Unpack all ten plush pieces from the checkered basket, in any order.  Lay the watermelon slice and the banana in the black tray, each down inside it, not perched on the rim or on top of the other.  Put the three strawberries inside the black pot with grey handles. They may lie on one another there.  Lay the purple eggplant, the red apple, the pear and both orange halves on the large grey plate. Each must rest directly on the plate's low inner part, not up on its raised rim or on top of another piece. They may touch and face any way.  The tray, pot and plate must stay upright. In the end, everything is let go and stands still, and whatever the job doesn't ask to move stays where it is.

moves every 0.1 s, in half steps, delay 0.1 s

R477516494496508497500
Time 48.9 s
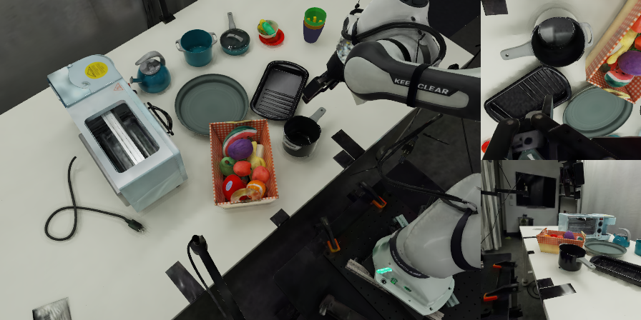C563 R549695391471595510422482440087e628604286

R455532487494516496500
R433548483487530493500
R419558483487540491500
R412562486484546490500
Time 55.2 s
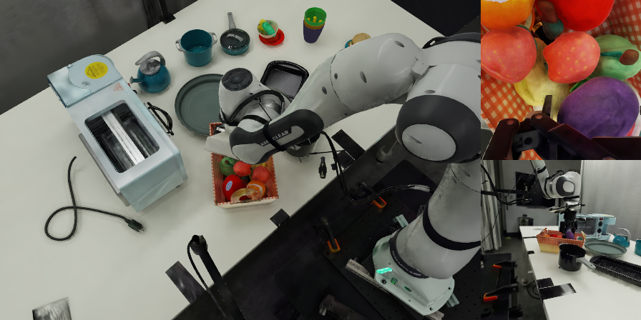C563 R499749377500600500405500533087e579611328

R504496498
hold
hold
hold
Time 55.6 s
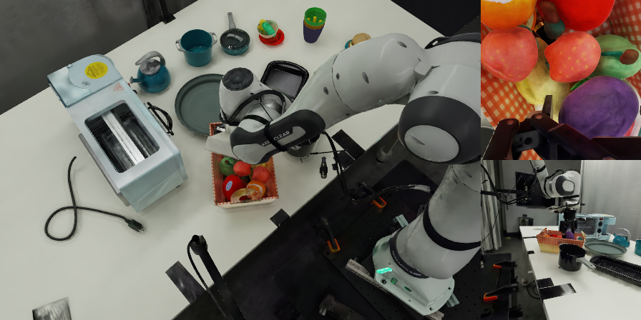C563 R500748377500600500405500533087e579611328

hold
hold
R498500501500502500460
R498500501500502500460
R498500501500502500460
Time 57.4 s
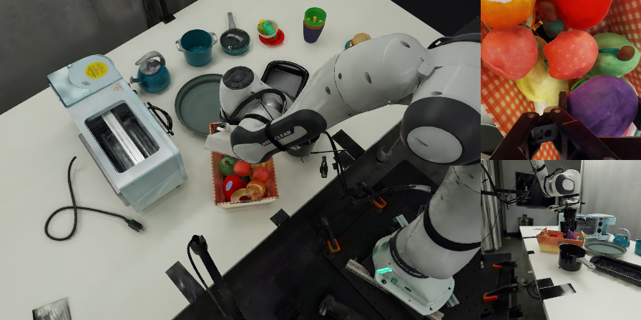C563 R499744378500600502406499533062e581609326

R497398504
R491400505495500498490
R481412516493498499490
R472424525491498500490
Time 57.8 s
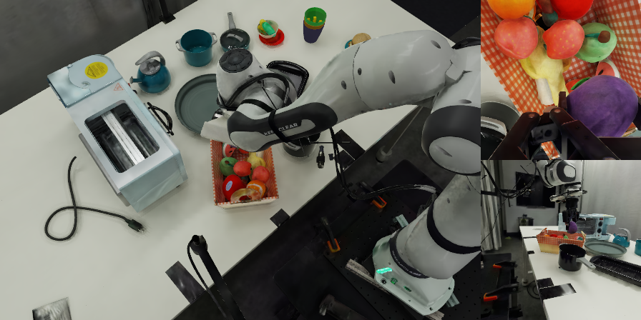C563 R498730381500600504406499534062e585607322

R465442540491490500490
R458456550491482500490
R450474561490470498490
R445492568489460496490
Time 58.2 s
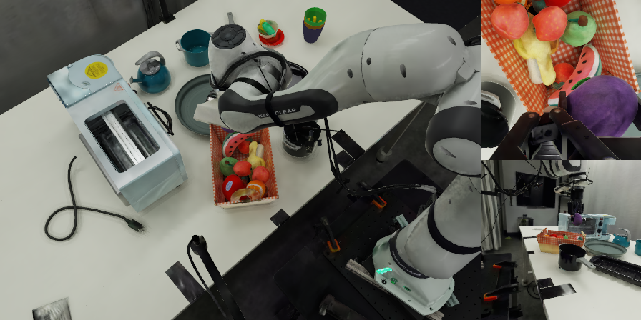C563 R494720388500600505404499528062e584607323

R442512576489454496490
R443526583489450496490
R447544581491454496490
R450556577491456496490
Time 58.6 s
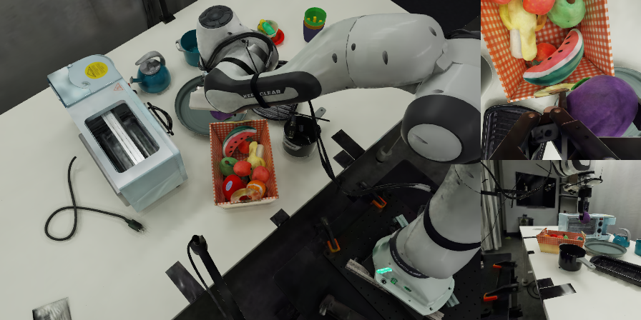C563 R487721399500600503400500505062e578613331

R452570569494468496490
R455578561494478496490
R466560544495486498490
R470558538495492498490
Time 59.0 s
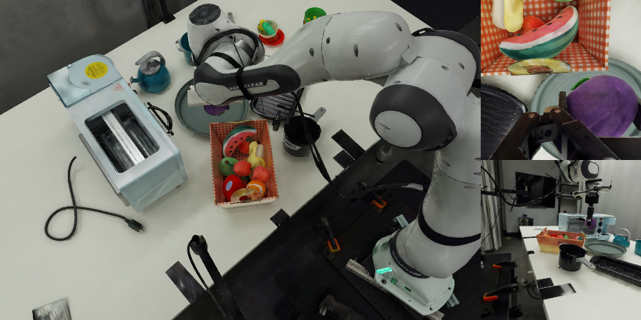C563 R482729405501600501400501496062e572619338

R473552534496494500490
R474548533496494502490
R478538527498494501490
R479536524498494501490
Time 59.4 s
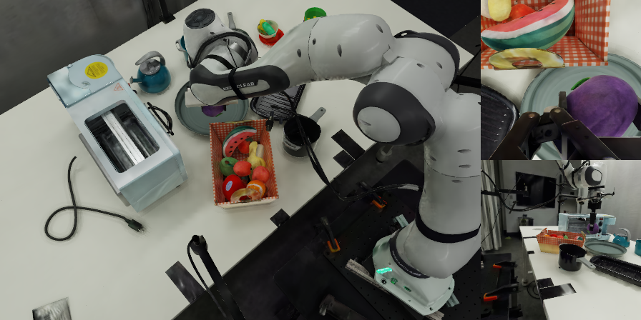C563 R480735408502600500400502496062e569624342

R480534522498494501490
R480534522
R481532521
R481532521
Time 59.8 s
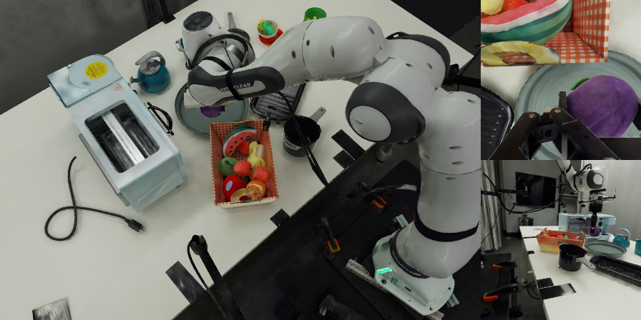C563 R479739410502600500400502495062e567627344

R482530518
R482530518
R484528517
R485522514
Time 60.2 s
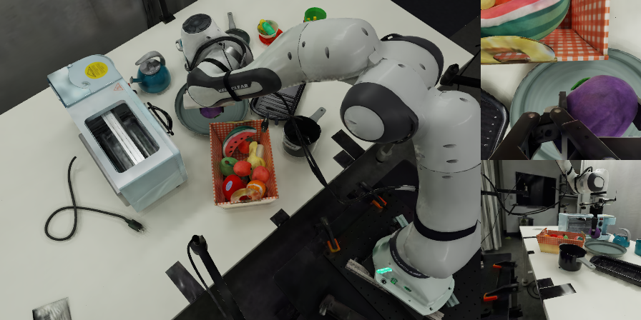C563 R478742411503600500400502495062e566628345

R487516514
R488512513
R488510513
R491510509
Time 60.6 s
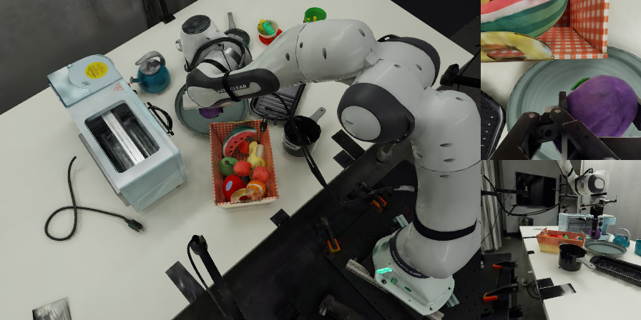C563 R478742412502600500400502494062e565630346

R494510505
R496506502
hold
hold
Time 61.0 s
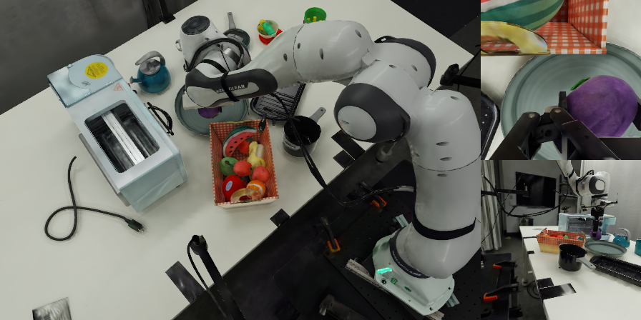C563 R477744413502600500400502493061e564631347

R499496498
R501496497
R501498497
R503498496
R503498496
R503498496
R503498496
R503498496
R503522496
R502540495
R502554495
R499550498501500502490
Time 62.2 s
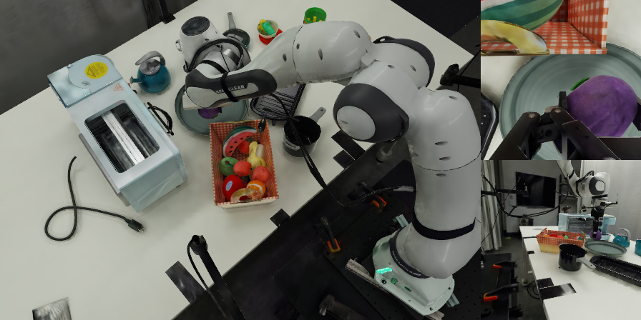C563 R477747413502600499400502493061e564632348

R500546500
R500540500
R501534502
R501530502
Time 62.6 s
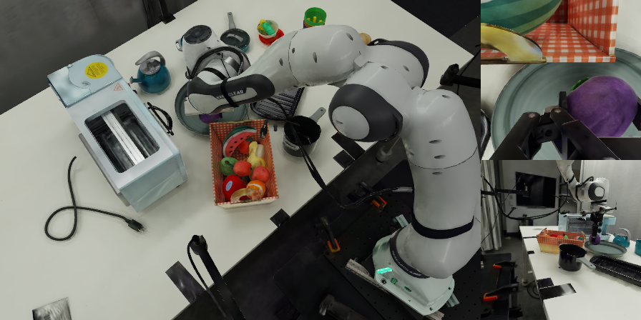C563 R477753412501600499400501493061e563634349

R501528502
R500528500
R500528500
R500528500
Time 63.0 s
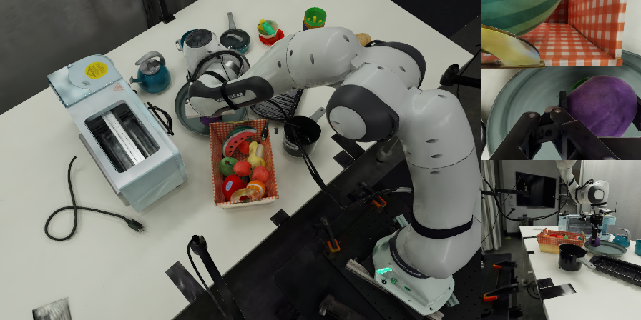C563 R477755412501600499400501493061e562635349

R501522502
R501516502
R501510502
R501506502
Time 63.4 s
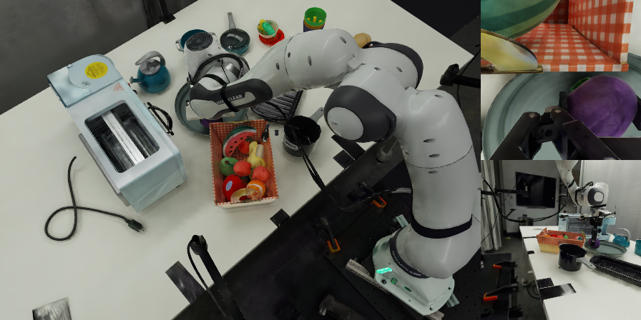C563 R477757412501600499400501493061e562636350

R501506502
R500504500
R502504499
R503502501
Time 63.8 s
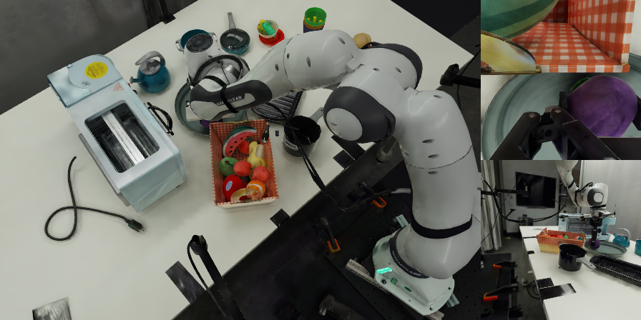C563 R477758412501600500400501493061e561636349

hold
hold
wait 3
R500498500500500500519
R500498500500500500519
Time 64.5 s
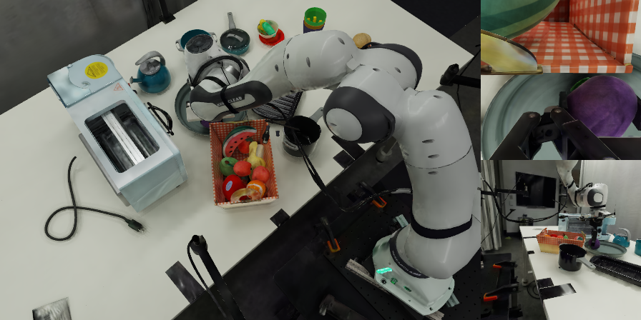C563 R477758413501600500400501492061e561636349

R500498500500500500519
R500498500500502500513
hold
hold
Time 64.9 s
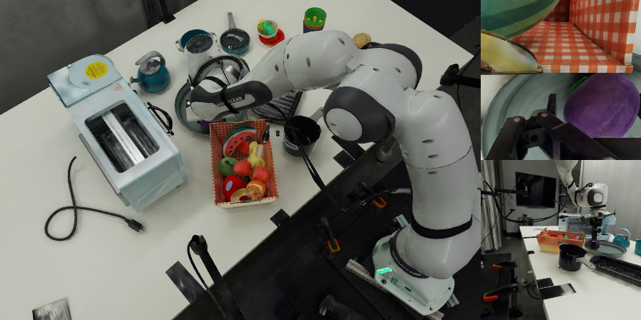C563 R477758413501600500400501493080e561636349

hold
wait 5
R501472493501488497500
R502444486500478496500
R503426479499462494500
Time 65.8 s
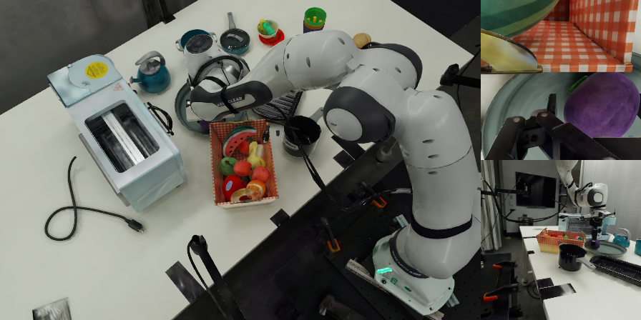C563 R477757413501600501400501490080e562635349

R508416471496452493500
R512418467495446491500
R516424465495442489500
R521430462494440488500
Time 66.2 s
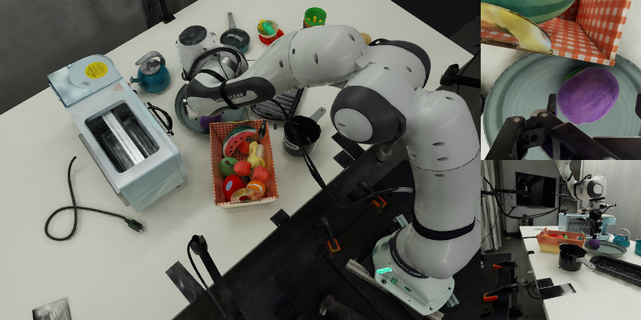C563 R476745410504600503405504468080e563631346

R522434460494440488500
R527440455492440488500
R531444451492442488500
R536452443490442489500
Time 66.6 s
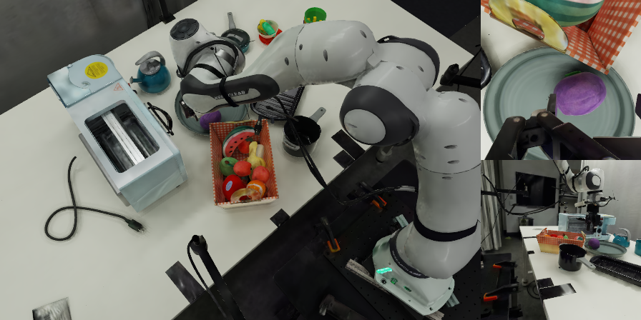C563 R477737406508600503418508443080e566627343

R540458437490440489500
R544466433490440489500
R545472430491440487500
R549480428491440487500
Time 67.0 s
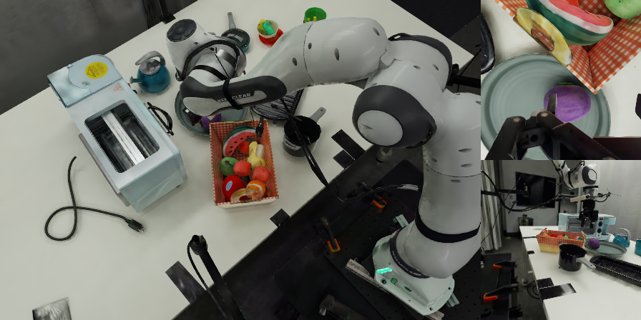C563 R480732398511599502438509422080e569622340

R549484428489440488500
R551490429489440488500
R553492433489440488500
R553496433489442488500
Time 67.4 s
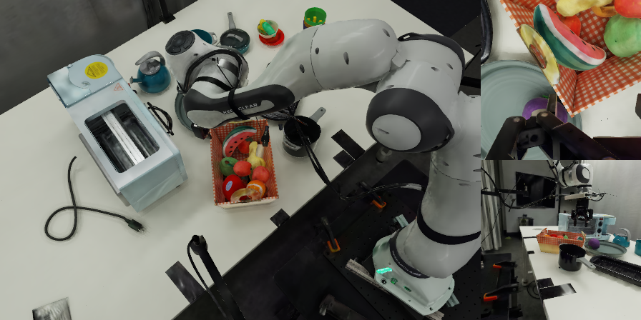C563 R484732387516599502466508406080e572618335

R553496433487442488500
R552498435487442488500
R553498437488440490500
R551500438488442490500
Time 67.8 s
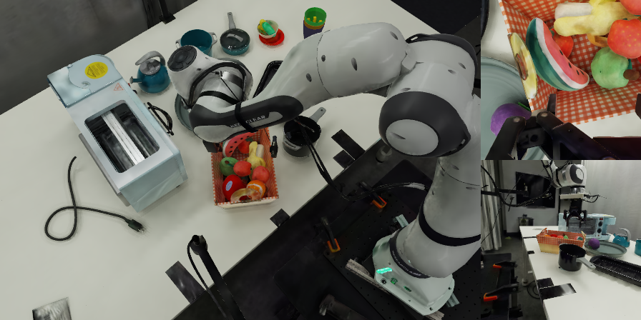C563 R490733378521598502493504400080e574615332

R549500442488446490500
R540498455490456494500
R535496462493468495500
R529496469495478498500
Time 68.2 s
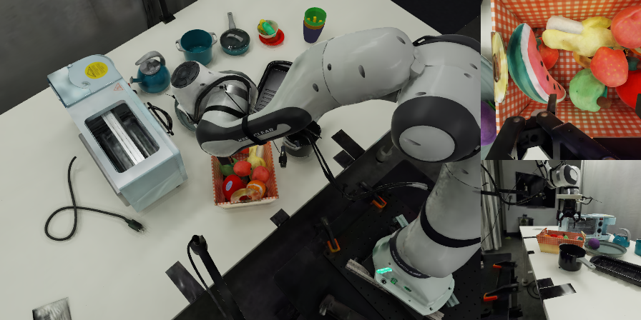C563 R494735372524597502511500401080e576613329

R527496473496484500500
R521496476496486500500
R518496478496488502500
R514496479496488502500
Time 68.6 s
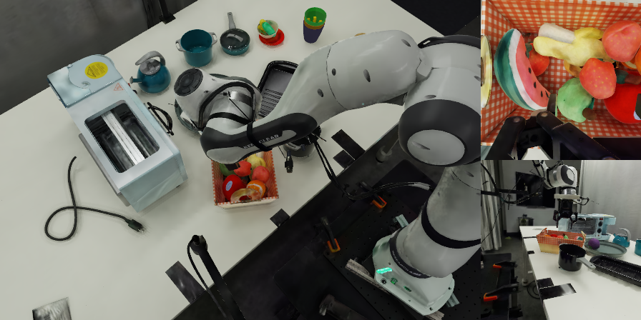C563 R497735368526597502516498401080e577611327

R511496478496490502500
R511496478496490502500
R507496483497492504500
R505494488497492504500
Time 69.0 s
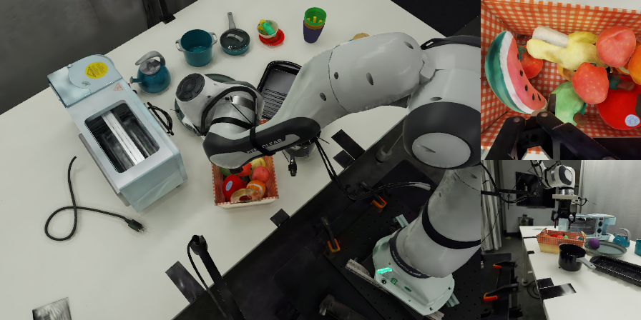C563 R499736366526597503519498402080e578611326

R503494492497494504500
R502492495497494504500
R500492496497496504500
R500492496497496504500
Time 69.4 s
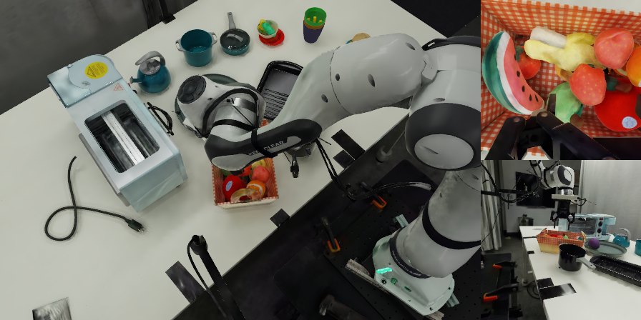C563 R499736366526597503520498402080e579610326

R502494495
R502496495
R501498493
R499500494
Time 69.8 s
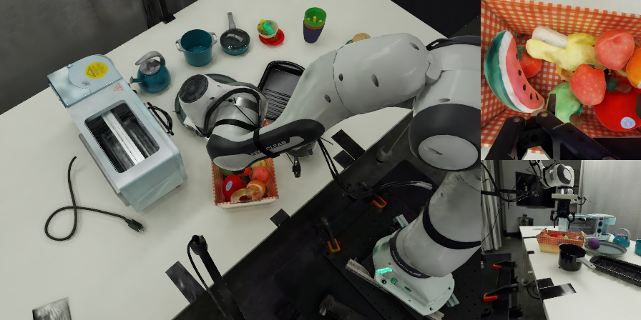C563 R500735366525597503521498402080e579610325

R497500495
hold
hold
hold
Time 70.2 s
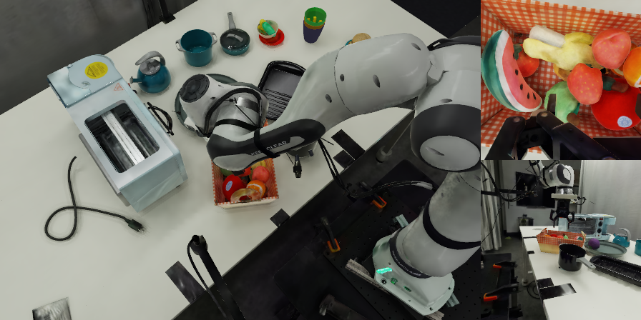C563 R499735365524597503521497402080e580609325

hold
R505526502500500500480
R511546504498500501480
R515560503498500501483
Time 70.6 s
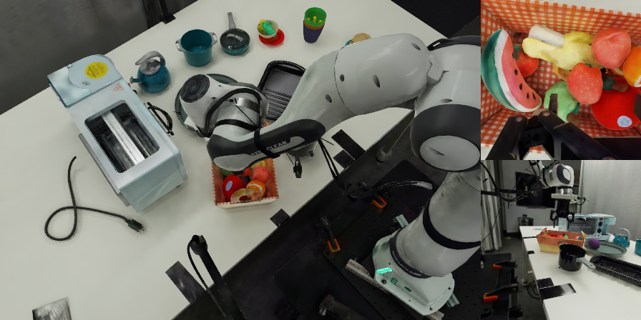C563 R500737365524597502521497402063e579610325

R512554505500500500494
R509552509
R505546511
R505544513
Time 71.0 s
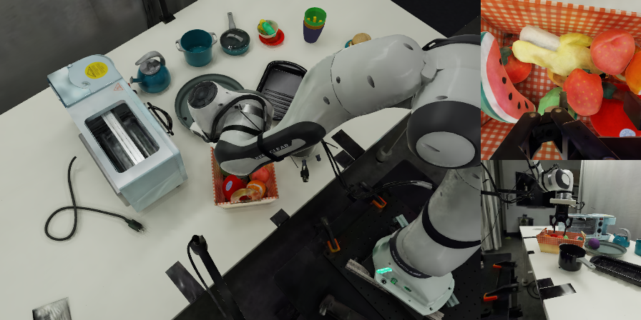C563 R502743364523597500521496402060e579610327

R505540515
R505538515
R503536514
R503534514
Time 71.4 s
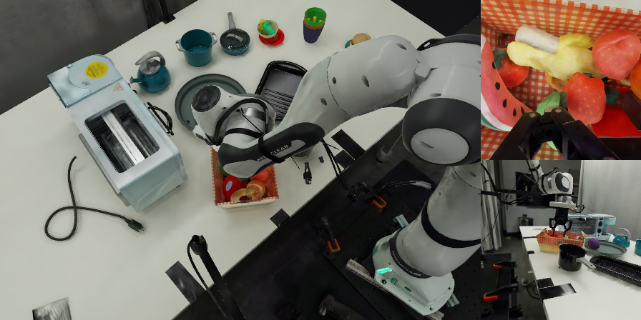C563 R503746364522597500521495402060e578611328

R503534514505500497500
R503532514505502497500
R501526515505502497500
R500520513505502497500
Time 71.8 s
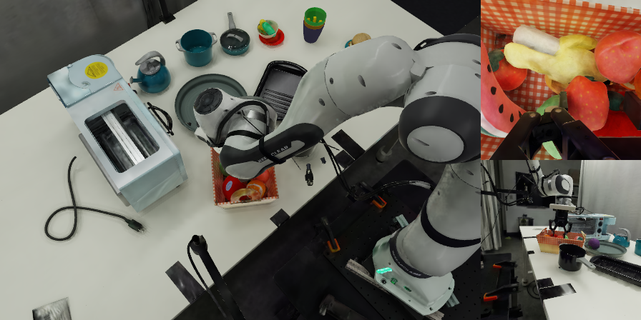C563 R504749364522597500521495402060e578612329

R498516514505500497500
R497516513507500496500
R497516513507500496500
R496514511
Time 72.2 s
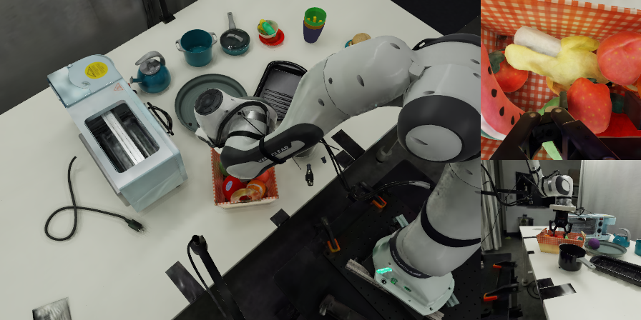C563 R504750365523597502521497402060e577612330

R495510507
R493504504
R493500504
R495496503
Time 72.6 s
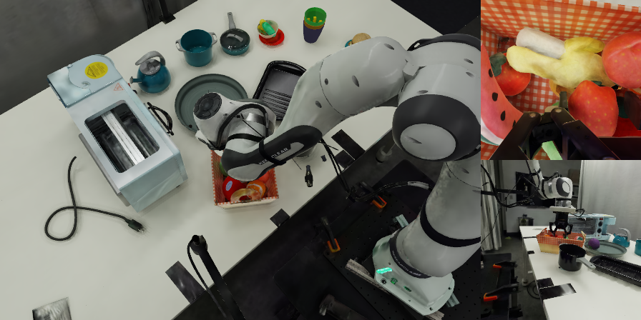C563 R504751365524597502521497402060e576613330

R498496501
hold
hold
hold
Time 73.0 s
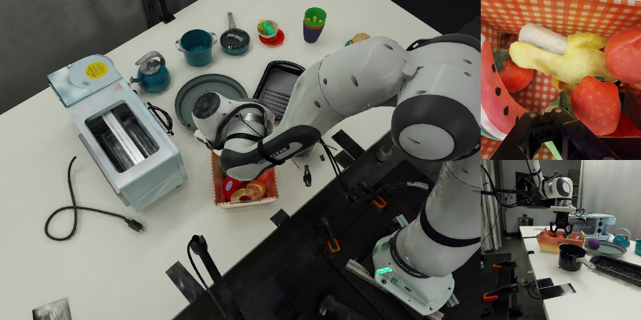C563 R503751366523597503521498402060e576613330

hold
hold
hold
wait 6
R500498500498500501460
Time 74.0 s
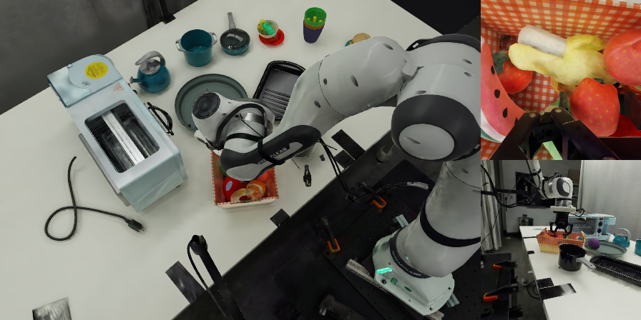C563 R503751366524597503521497402059e576613330

R500498500498500501460
R500498500498500501460
R500498500498500501460
R500498500498500501462
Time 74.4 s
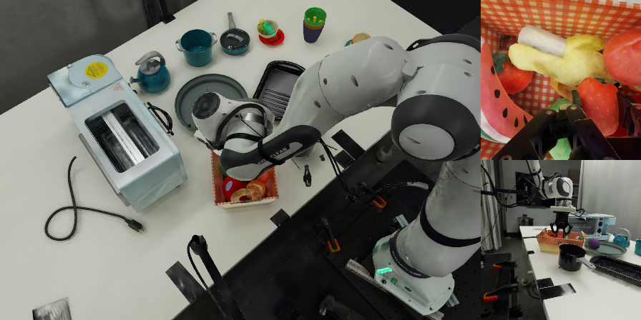C563 R503751366524597503521497402037e576613330

R500498500498500501462
R500498500498500501462
hold
hold
hold
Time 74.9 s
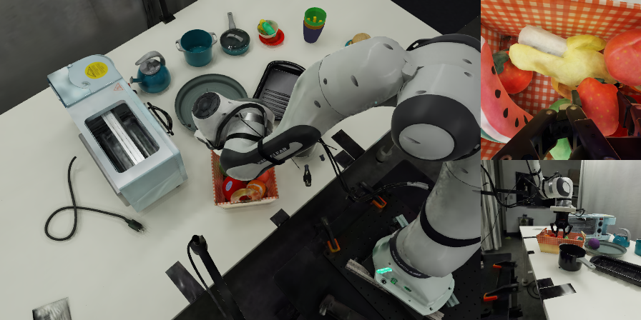C563 R503751366524597502521497402037e576613330

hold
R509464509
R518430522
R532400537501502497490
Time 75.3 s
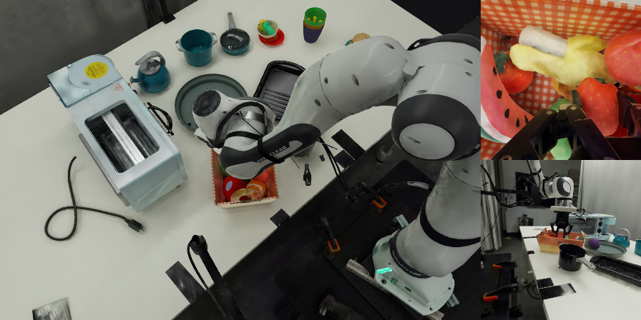C563 R504749367524597501521496402037e578612329

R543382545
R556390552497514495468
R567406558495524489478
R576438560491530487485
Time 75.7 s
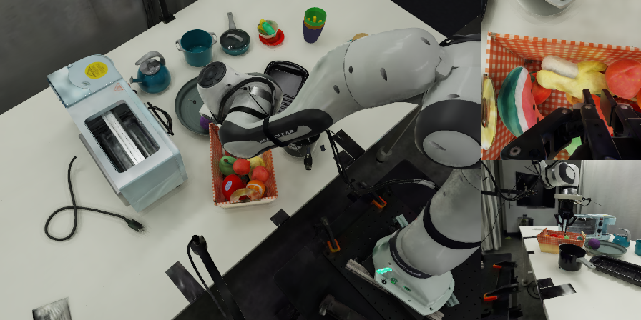C563 R513730376528596498513494401002e584608325

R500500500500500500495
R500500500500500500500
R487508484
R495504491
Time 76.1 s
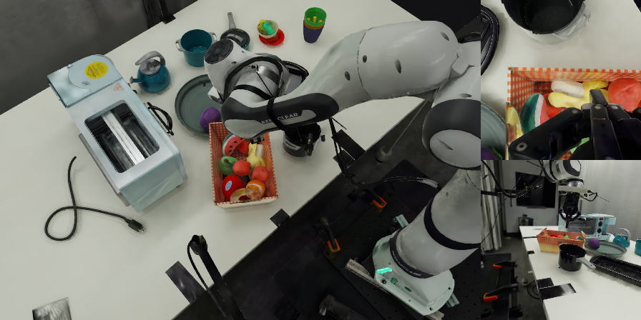C563 R514728377528596496512492401000e585607324

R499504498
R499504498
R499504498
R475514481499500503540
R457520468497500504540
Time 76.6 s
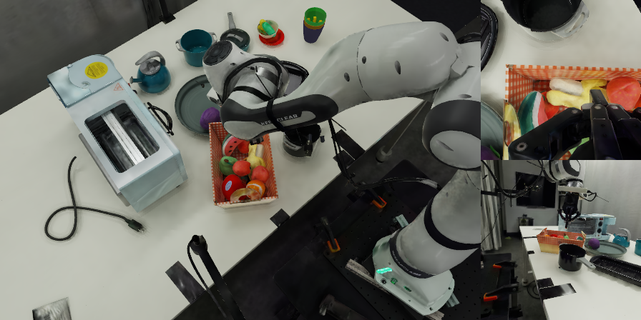C563 R514728377528596496512492401002e585607324

R441526458496498505540
R446526469496500505540
R445526476496500506538
R449526483496502506528
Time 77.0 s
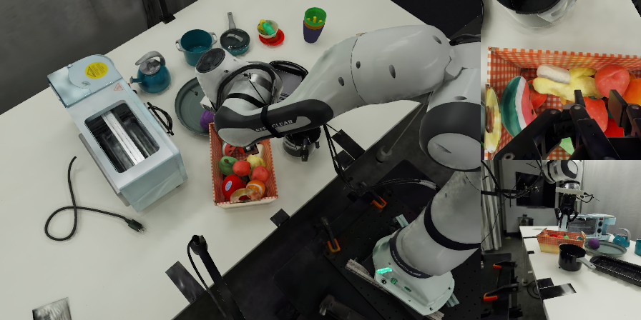C563 R509730371527596494514489402046e583608324

R450524485498502505518
R452522486498502505509
R455520487
R458520488
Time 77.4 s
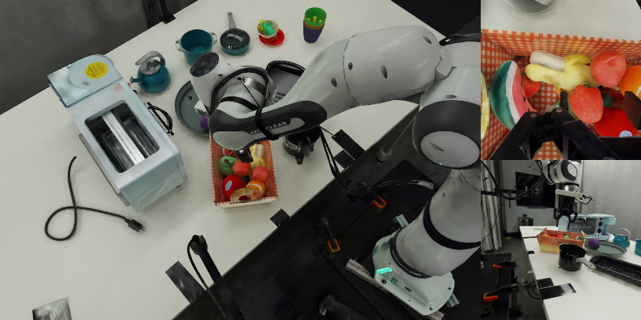C563 R505732368526596492515488402060e581609326

R461518490
R463518490500502504500
R463518490
R467516492
